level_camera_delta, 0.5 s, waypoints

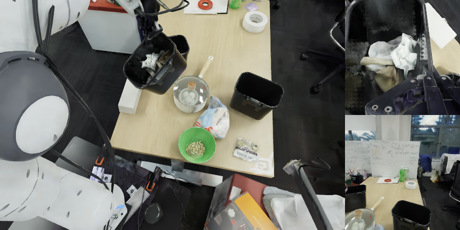R -90 510 532, -13 98 -15, -59 4 81, 4. Camera 885, -1 90 44, 100 1 0

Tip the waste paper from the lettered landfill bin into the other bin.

R542482562515512482496
